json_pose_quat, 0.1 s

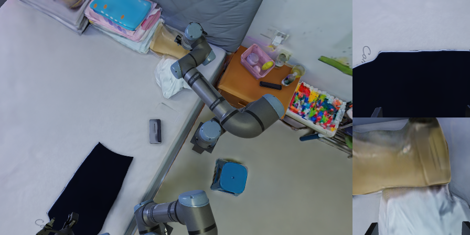R 358 -684 329, 23 -26 -94, -97 -2 -24, 88. L 374 396 428, 49 1 -87, -2 -100 -2, 88. Camera 46 -6 1445, 13 -24 -96, -88 -48 0
{"right": {"position": [0.358, -0.684, 0.329], "rotation": [0.008, 0.694, -0.699, 0.176], "gripper": 0.088}, "left": {"position": [0.374, 0.396, 0.428], "rotation": [0.008, -0.967, 0.013, -0.253], "gripper": 0.088}}

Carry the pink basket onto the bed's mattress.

{"right": {"position": [0.295, -0.781, 0.290], "rotation": [0.009, 0.526, -0.836, 0.156]}}
